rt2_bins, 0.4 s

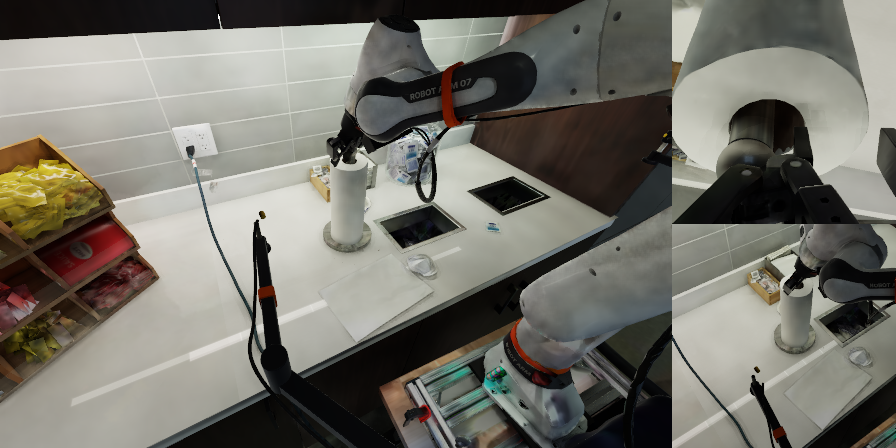R 530 248 319, 41 14 -90, -34 94 -1, 41. Camera -99 519 680, 70 -29 -65, -38 -93 0

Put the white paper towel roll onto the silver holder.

0 112 123 174 128 128 128 19
